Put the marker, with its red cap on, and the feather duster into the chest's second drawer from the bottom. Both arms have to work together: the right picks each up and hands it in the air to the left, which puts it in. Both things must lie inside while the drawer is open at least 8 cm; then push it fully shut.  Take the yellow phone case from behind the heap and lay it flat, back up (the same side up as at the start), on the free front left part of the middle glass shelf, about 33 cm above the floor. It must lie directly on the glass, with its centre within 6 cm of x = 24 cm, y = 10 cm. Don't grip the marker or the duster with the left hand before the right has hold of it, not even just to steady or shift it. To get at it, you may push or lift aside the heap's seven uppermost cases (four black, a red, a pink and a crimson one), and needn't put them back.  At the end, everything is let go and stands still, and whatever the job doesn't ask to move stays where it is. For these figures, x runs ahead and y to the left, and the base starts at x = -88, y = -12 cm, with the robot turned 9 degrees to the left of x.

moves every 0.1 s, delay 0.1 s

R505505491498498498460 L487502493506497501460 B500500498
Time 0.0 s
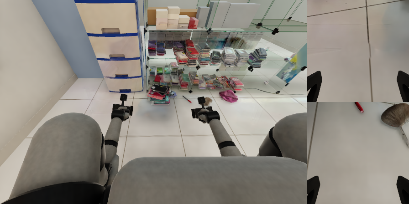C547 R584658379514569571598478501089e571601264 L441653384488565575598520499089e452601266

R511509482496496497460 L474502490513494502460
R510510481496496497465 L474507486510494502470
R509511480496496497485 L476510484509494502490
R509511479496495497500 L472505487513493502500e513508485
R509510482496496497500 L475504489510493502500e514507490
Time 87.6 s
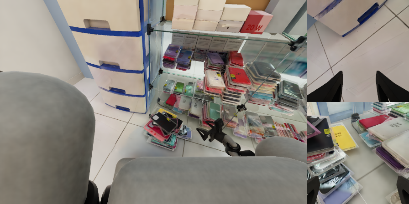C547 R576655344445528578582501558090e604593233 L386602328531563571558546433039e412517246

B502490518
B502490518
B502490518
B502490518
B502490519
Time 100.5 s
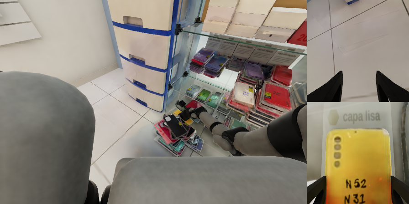C547 R556682381466583544579500561071e573591287 L387602327531563571558546433039e413516245

R502486502
R502489501
R502499498
R499506495
R499505495
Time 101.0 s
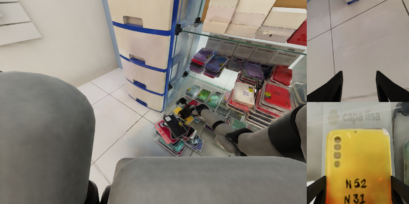C547 R557677384467583545579499561071e575591286 L387602327531563571558546433039e413516245

R499503496
R498503497
R499502498
hold
hold
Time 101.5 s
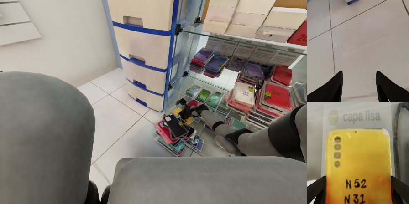C547 R557678382466583544579500561071e576592284 L387602327531563571558546433039e413516245

R501490492505499506500
R503480485511498511500
R513481476513496508500
R518487472512496505500
R522484474514495500500
R522479478516493496500
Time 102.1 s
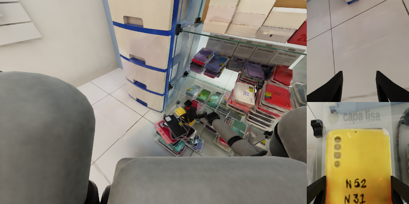C547 R558668374452567556574498567071e589597267 L387602327531563571558546433039e413516245

R523480478516492495500
R524482477516492495500
R519482474513493497500
R511480472511493499500
R501478469507493502500
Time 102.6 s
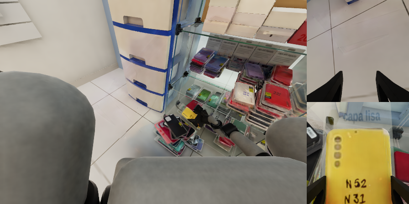C547 R567657362446554565563476573071e602594250 L387602327531563571558546433039e413516245

R494478465503492505500
R488480467500493508500
R485484470497494508500
R483485473496495508500
R479478476494496510500
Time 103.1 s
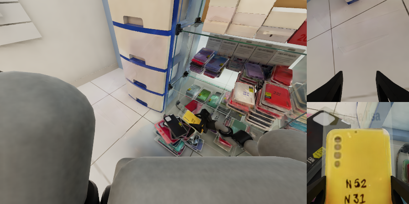C547 R561646347433545559557482580071e610587239 L387602327531563571558546433039e413516245

R476473476491496511500
R472468484489497511500
R472467492488499510500e508489503
R471462502487501509500e505493510
R471459509486503508500
